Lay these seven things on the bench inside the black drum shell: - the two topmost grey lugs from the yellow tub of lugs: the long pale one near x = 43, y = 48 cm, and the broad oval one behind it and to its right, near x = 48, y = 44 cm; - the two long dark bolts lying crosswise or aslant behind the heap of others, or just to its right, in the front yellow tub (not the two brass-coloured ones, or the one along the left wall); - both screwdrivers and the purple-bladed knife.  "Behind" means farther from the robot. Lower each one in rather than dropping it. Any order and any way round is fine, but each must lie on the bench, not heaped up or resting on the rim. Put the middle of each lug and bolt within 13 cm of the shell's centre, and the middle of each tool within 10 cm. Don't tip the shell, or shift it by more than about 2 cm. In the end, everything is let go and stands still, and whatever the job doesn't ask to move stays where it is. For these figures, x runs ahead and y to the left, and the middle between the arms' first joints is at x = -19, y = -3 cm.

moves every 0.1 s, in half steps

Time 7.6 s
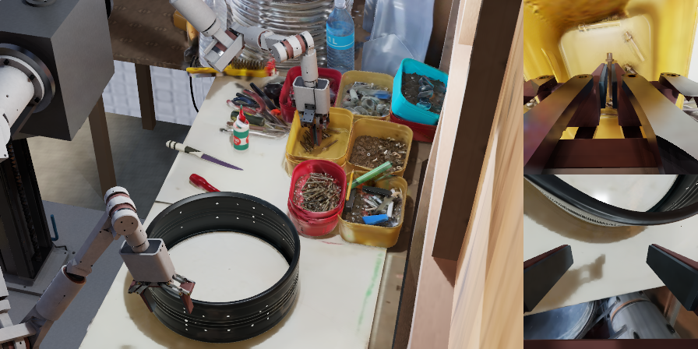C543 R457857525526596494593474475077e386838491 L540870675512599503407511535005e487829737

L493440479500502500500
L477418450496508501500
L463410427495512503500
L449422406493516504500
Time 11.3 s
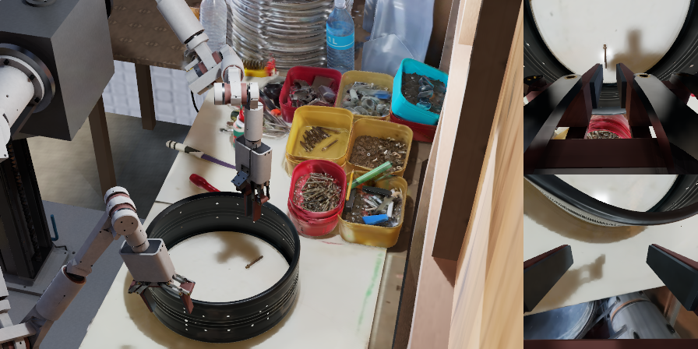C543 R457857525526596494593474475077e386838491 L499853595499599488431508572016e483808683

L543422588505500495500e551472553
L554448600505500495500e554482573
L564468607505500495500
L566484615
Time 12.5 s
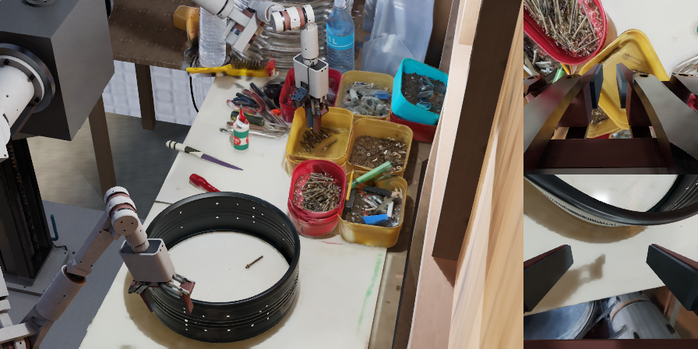C543 R457857525526596494593474475077e386838491 L538847665509600499433507574016e499809735

L560552608505498495500
L549572589505500497500
L541588572505500497500e474538552
L521578544e476538529
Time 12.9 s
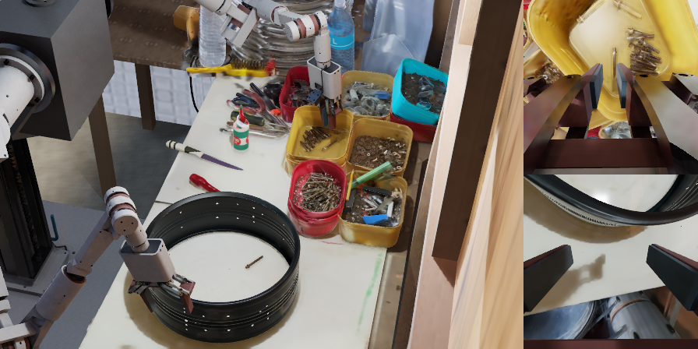C543 R457857525526596494593474475077e386838491 L548862681512599502433507574016e496814748

L502566516
L500534506
L499510502
hold
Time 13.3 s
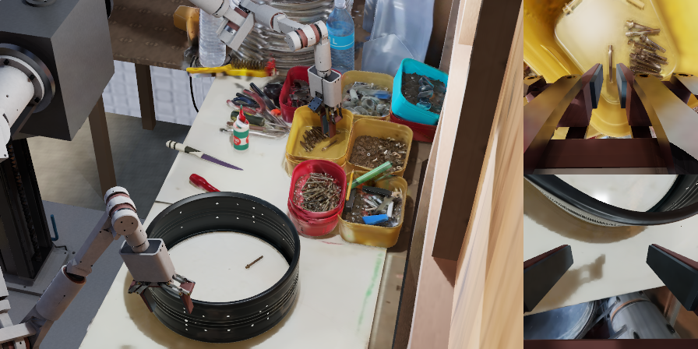C543 R457857525526596494593474475077e386838491 L549868683512599502433507574016e494817750

hold
L500520498
L501542496502502500500
L500546498
L498542499
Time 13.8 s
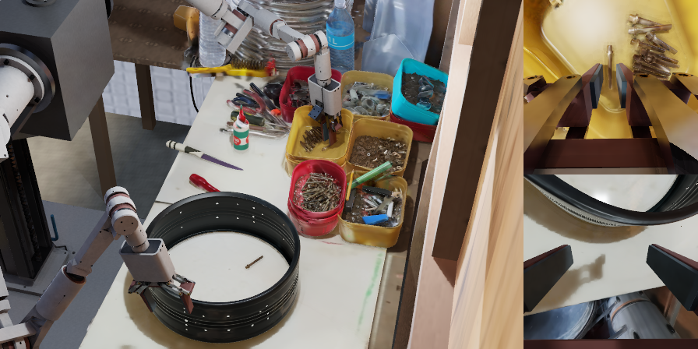C543 R457857525526596494593474475077e386838491 L549876683512599503433506574016e492819750

L498530500
L498522500
L500510500500500500490
L498504500500500500490
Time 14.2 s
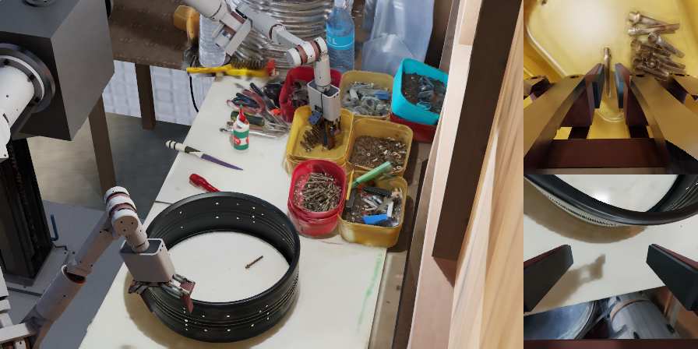C543 R457857525526596494593474475077e386838491 L549879683512599503433506574009e491821750

L500502500500500500494
hold
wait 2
L500482500
L498464500
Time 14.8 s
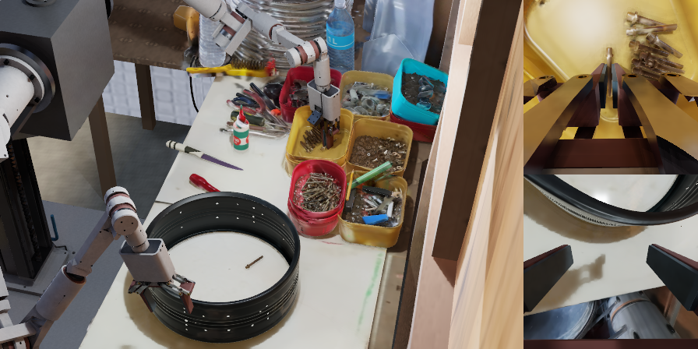C543 R457857525526596494593474475077e386838491 L549878683511599503433505574005e492820750

L500448498
L501438498
L504464499
L501488498
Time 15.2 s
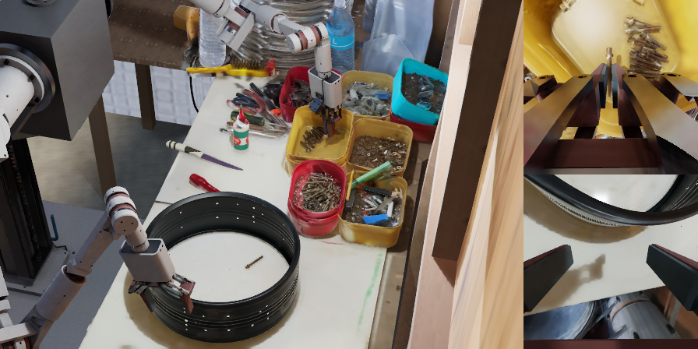C543 R457857525526596494593474475077e386838491 L549869683512599503433506574005e494816749

hold
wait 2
L495472489
L491444480
L474426447497494503500
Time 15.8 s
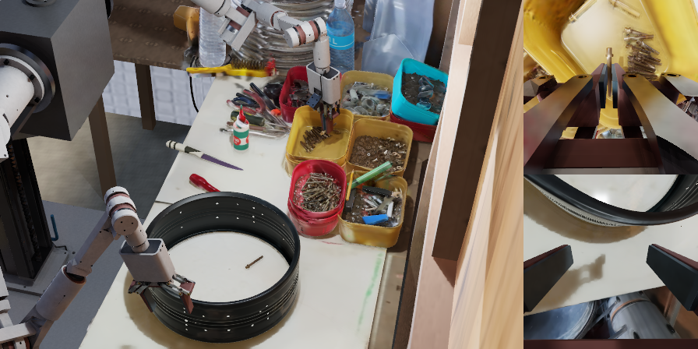C543 R457857525526596494593474475077e386838491 L546862680511599503432505573005e496814745

L458418424495490505500
L448430408495490503500
L439444398493490504500
L434456395493492504500
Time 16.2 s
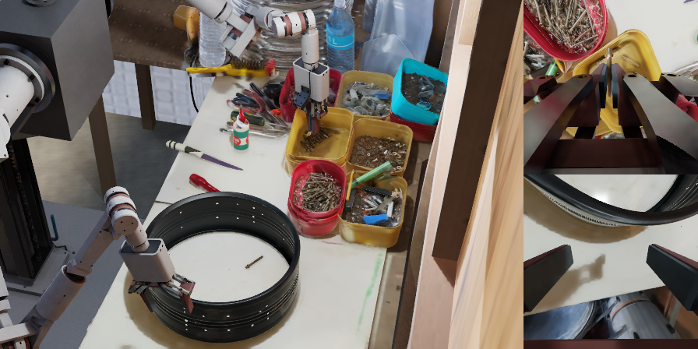C543 R457857525526596494593474475077e386838491 L535848660507600500426505567005e498811728

L429466392495492505500
L429474390497492505500
L429478390497494503500
L429482392495494503500
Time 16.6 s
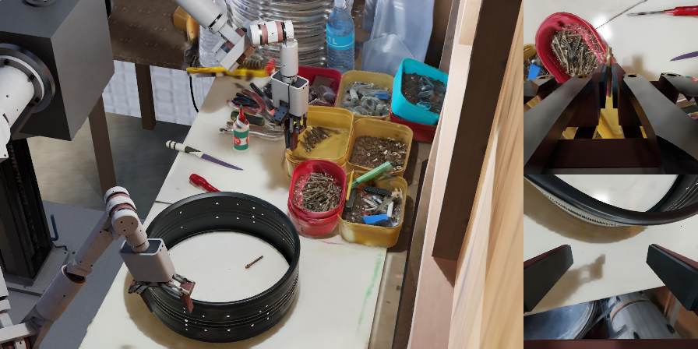C543 R457857525526596494593474475077e386838491 L520842637504600497421505561005e495809709

L427486393495492505500
L427494391495490505500
L426498389495492505500
L425510391495492505500e472482431
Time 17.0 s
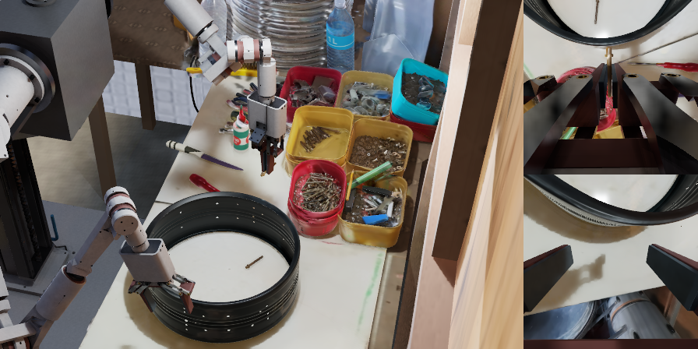C543 R457857525526596494593474475077e386838491 L505842614501600494417504555005e488808691

L425520393495490505500e472482437
L437544407497490505500
L441564414495490505500
L461596444497492505500
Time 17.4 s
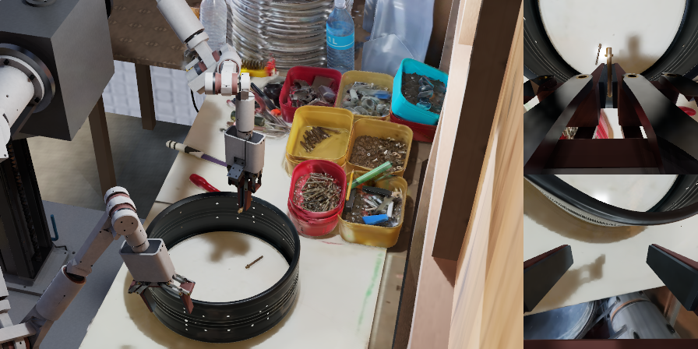C543 R457857525526596494593474475077e386838491 L493852594498599490413503548005e481809681

L479616466e476542502
L493618489e483544515
L501612504
L501594506
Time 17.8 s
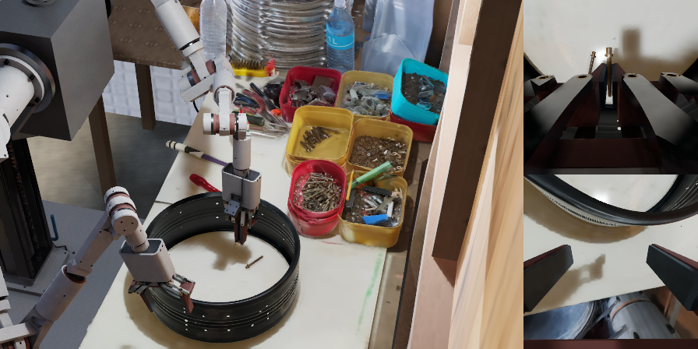C543 R457857525526596494593474475077e386838491 L491875591497599489412503547005e477817682

L499576504
L499554502
L499538502e477526498
L500518500500500502513e478522495
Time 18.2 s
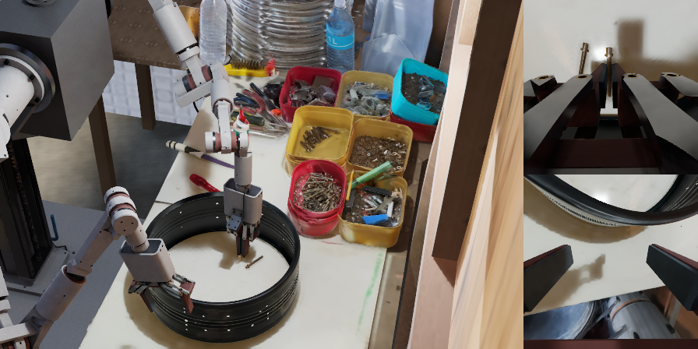C543 R457857525526596494593474475077e386838491 L492886592498599490412502547006e474822683

L498506500499498502513
L500500500498500500510
hold
hold
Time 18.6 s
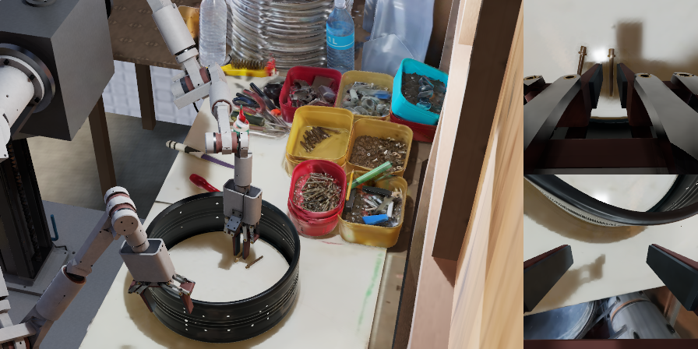C543 R457857525526596494593474475077e386838491 L491886591497599489412502547017e473822683

hold
L500470502
L500438502
L504402509500498500500
L508380516
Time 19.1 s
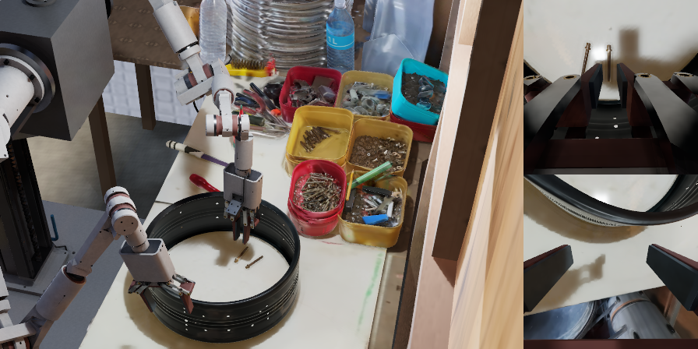C543 R457857525526596494593474475077e386838491 L492872594496600491412501547017e475819683

L518374531500496498500
L526380545500492498500
L540404562500490500500
L556420583502488500500e557466556
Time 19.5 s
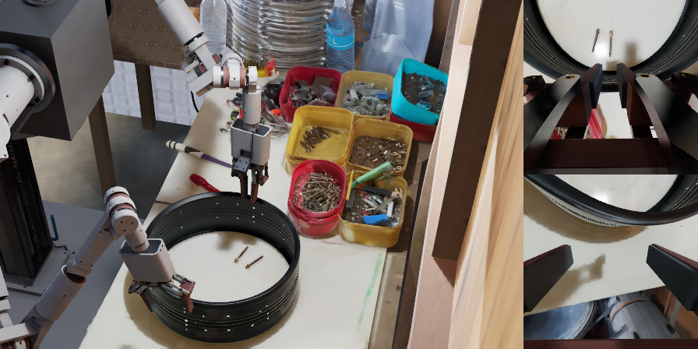C543 R457857525526596494593474475077e386838491 L498849605497600491409501542017e482812686

L566444597502486500508e562472575
L574462603502484500508
L577478608502484500511
L576486605502484500507
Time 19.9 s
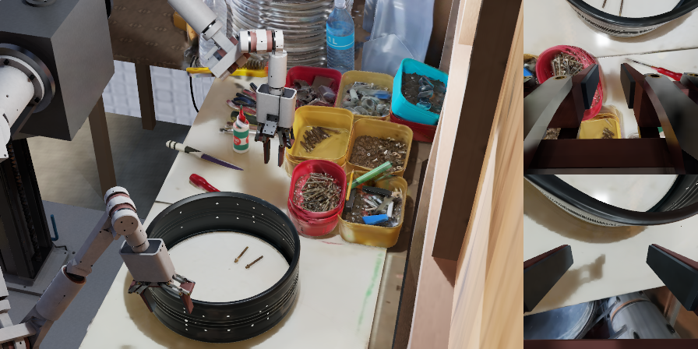C543 R457857525526596494593474475077e386838491 L511842625498600492405500532026e492809700

L577488608502484500510e534492586
L577492608502484500507e532490585
L579494610504484499510
L576496606504486499507
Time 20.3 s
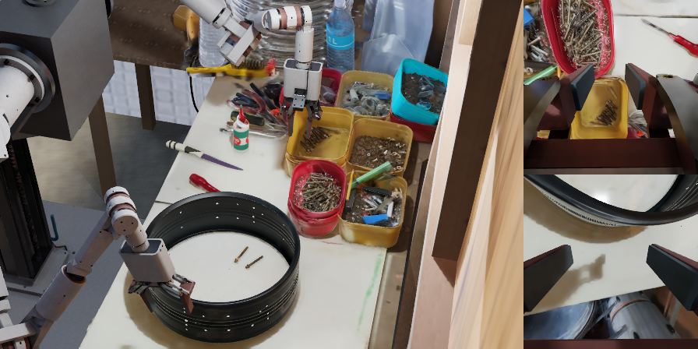C543 R457857525526596494593474475077e386838491 L529840650499600494402500520038e498808719

L576496606502486500510
L576498606502486501507
L577500610502484501505
L577500610502484500500
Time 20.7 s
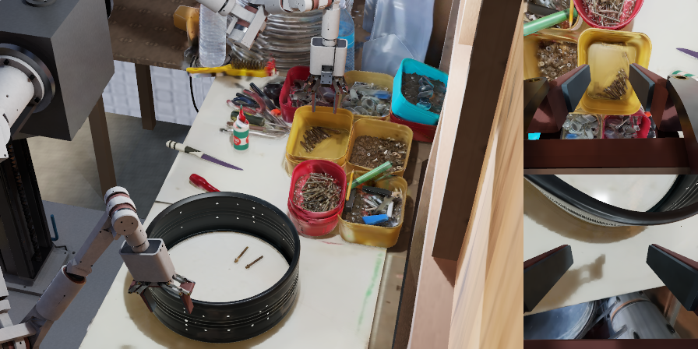C543 R457857525526596494593474475077e386838491 L545839673499600496400499510045e501805734

L577504610504484499500
L577508608504484499500e504486548
L577512608502484500500e501488543
L572518606502484501500
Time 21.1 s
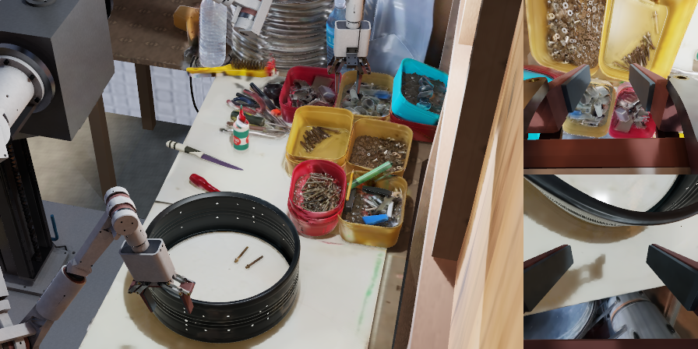C543 R457857525526596494593474475077e386838491 L562842696499600498400499499046e502802745

L570530604502482501500
L571542602502482500500
L559564586504484501500
L544580569504486501500
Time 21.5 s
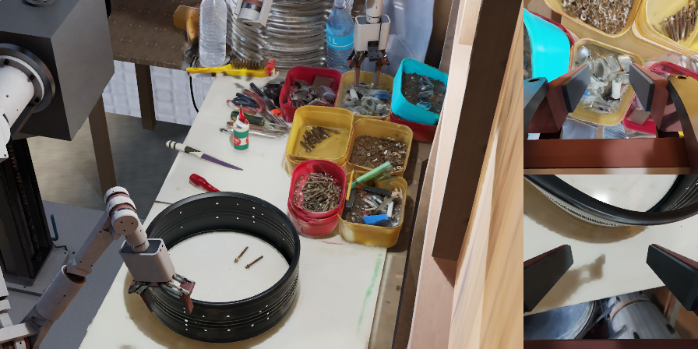C543 R457857525526596494593474475077e386838491 L576852715500600500401500486046e502799751

L524574539502492501500
L507562513
L501534504
L499512502e495512497
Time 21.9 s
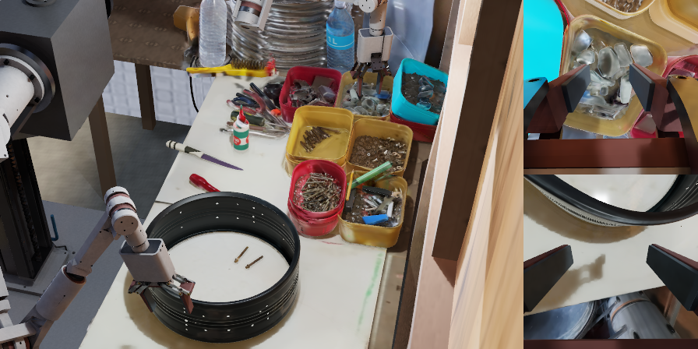C543 R457857525526596494593474475077e386838491 L578863719499600501401499484046e501802752

hold
hold
hold
hold
L499520496
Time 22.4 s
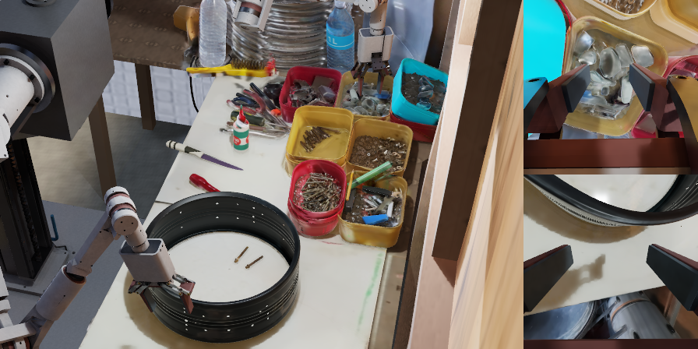C543 R457857525526596494593474475077e386838491 L579863719500600501401500484046e501802751

L500540494
L499544494
L499540496
L500532498
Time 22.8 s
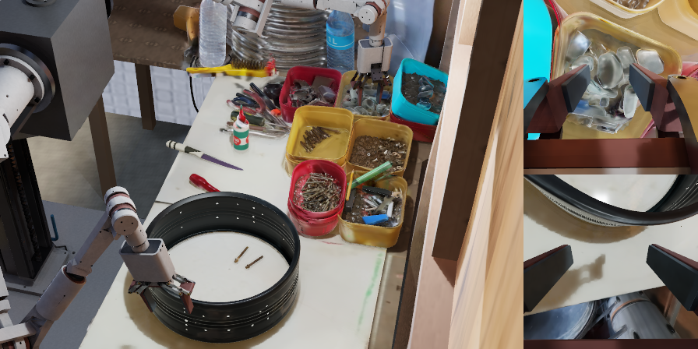C543 R457857525526596494593474475077e386838491 L579871718500600500401500483046e500805750

L498522500
L498512500500500500460
L500504500500500500460
L500500500500500500466
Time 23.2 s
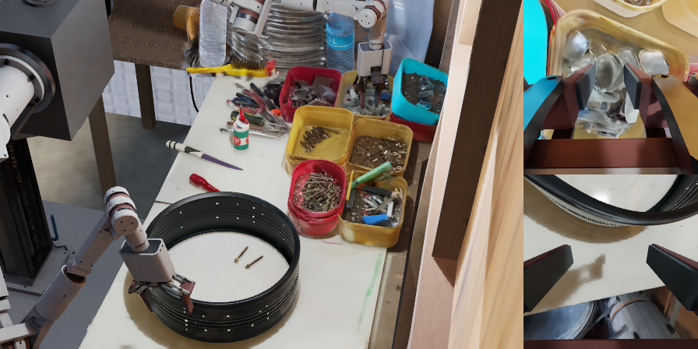C543 R457857525526596494593474475077e386838491 L579873718500600500401500484033e499806750

L500500500500500500468
L500502500500500500468
L498502500500500500468
L498484500
L500466500
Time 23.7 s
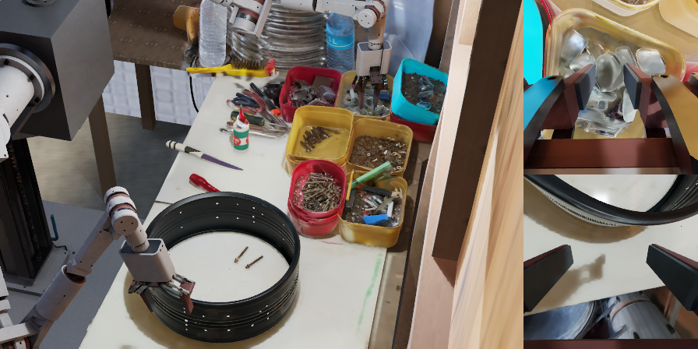C543 R457857525526596494593474475077e386838491 L578872718499600501401499484033e499806750

L502446500
L503436497
L504464499
L504490499
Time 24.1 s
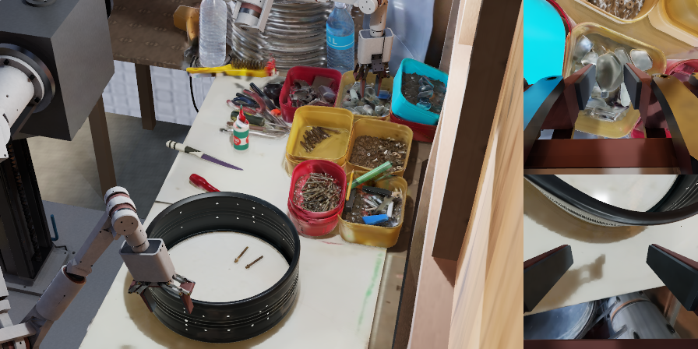C543 R457857525526596494593474475077e386838491 L578863718500600501401500484033e501802750

hold
hold
L495470489
L490442478498502500490
L476426444495508497490
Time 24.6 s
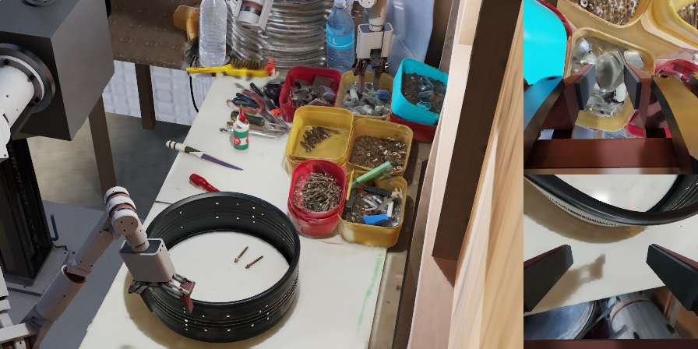C543 R457857525526596494593474475077e386838491 L577858717499600501401499484033e502801750

L460424417493512498490
L447440398491516498490
L441456391491518498490
L437472388493518498490
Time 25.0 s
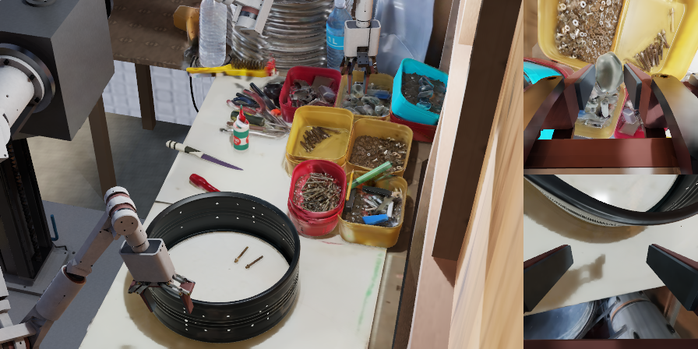C543 R457857525526596494593474475077e386838491 L567844696500600495400500495033e502802744

L435484389493516498490e489532441
L432490387492516500490e486532436
L430492388492514500490
L431494390494514500490
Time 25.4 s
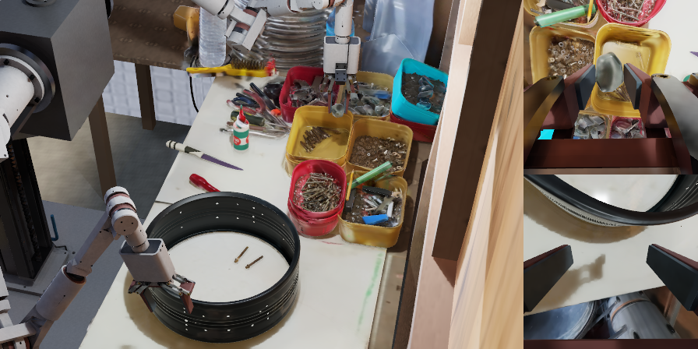C543 R457857525526596494593474475077e386838491 L550841670500599489400501507033e499808730

L430498388494516500490
L428500386491516498490
L428502388493514498490
L426504387494514500490
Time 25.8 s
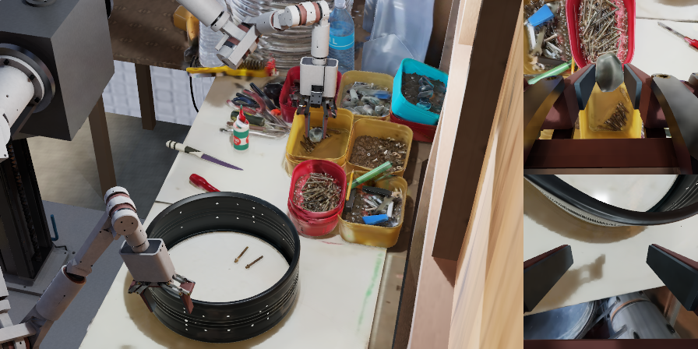C543 R457857525526596494593474475077e386838491 L535842646499599485402502518033e495812716

L426504387494514500490
L426506389494514500490
L429506390494516500490
L428510386492516500490
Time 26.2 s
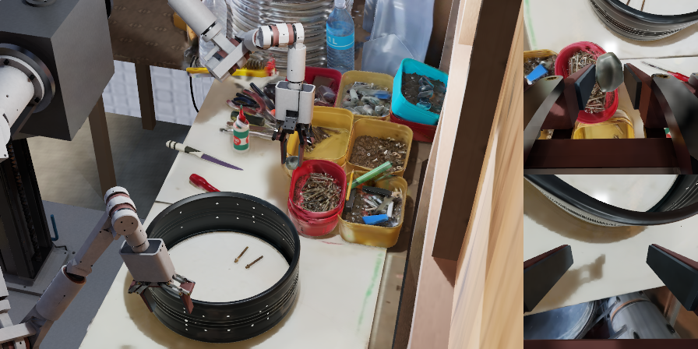C543 R457857525526596494593474475077e386838491 L520843622498598479404504529033e490813703

L428514388494514500490
L430522388494516500490e489486455
L432526387492516500490e492480461
L445540396493516498490
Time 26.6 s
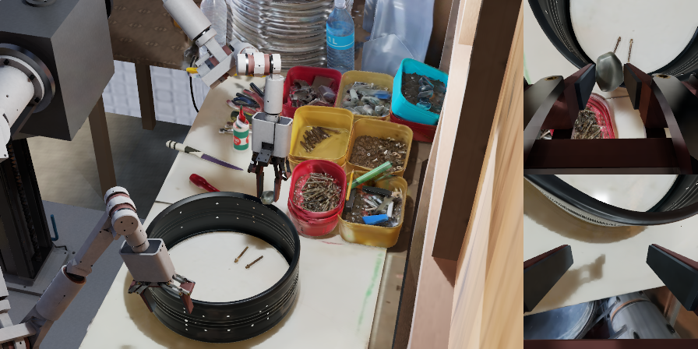C543 R457857525526596494593474475077e386838491 L506849598495596474408506539033e486812692

L450550391493518498490
L465570404494518500490
L479586408492518500490e478494462
L491598432494514500490e481500474
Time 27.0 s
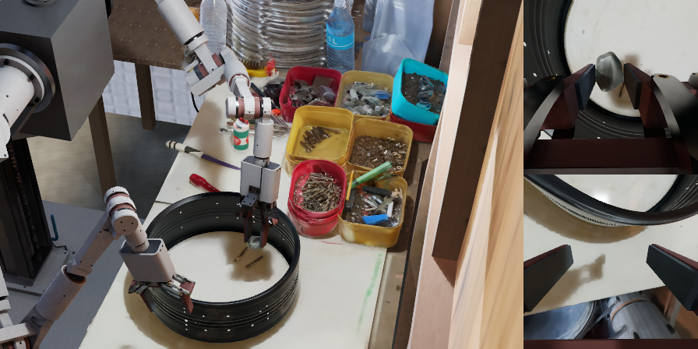C543 R457857525526596494593474475077e386838491 L500862578493595469414509549033e481811683

L500600451496512499490
L499586471498508500490
L497574488
L499552496
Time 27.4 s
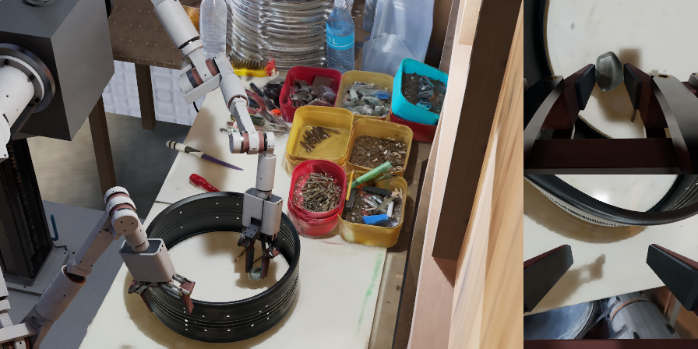C543 R457857525526596494593474475077e386838491 L500882572491594468416511554033e477813679

L498534500
L500518500500500500514
L500506500500500500513
L500502500500500500512
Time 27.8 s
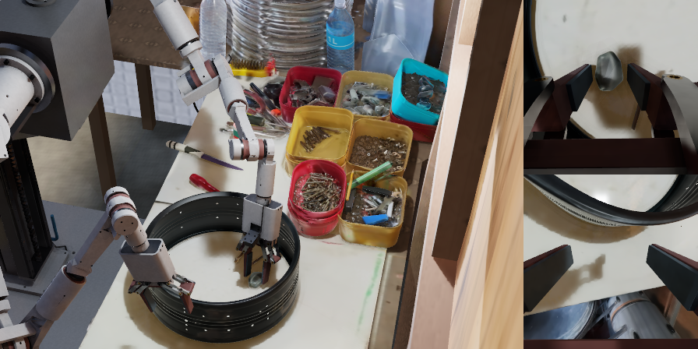C543 R457857525526596494593474475077e386838491 L500885571491594468416511554042e476814679

hold
hold
hold
L501470504
L502438508
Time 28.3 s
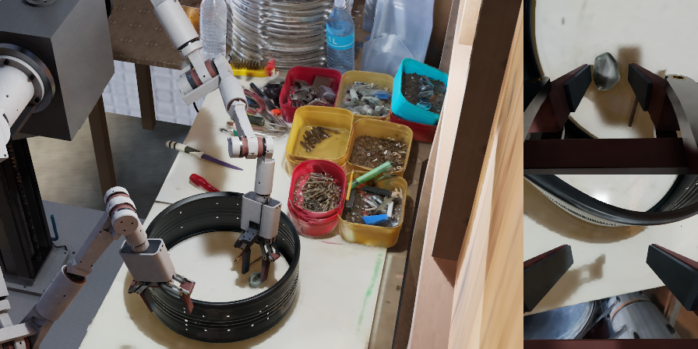C543 R457857525526596494593474475077e386838491 L499882572491594468417510554044e477814680

L499410527500498500500
L493390547500496500500
L499396568502492500500
L503406584502490500500
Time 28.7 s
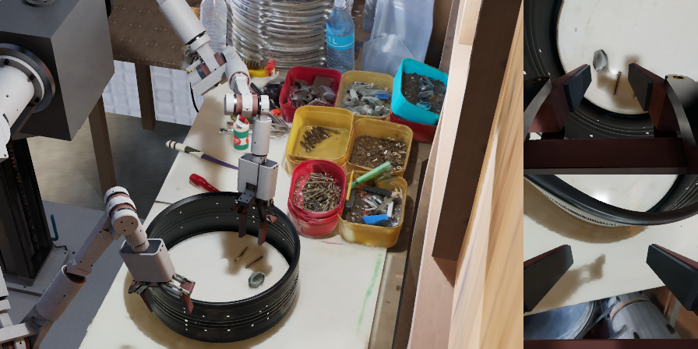C543 R457857525526596494593474475077e386838491 L498860584492595469414509551044e483813688

L516426595502490500500
L529436608502488500500
L543454611502486501500
L551464611502488501500
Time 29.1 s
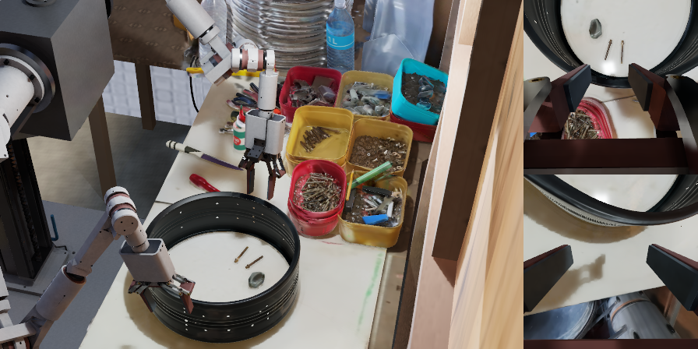C543 R457857525526596494593474475077e386838491 L504848607494595471410507544044e490815703

L555470612502488501496
L561478610502486501500
L562482614504486501495
L564484616504488501500
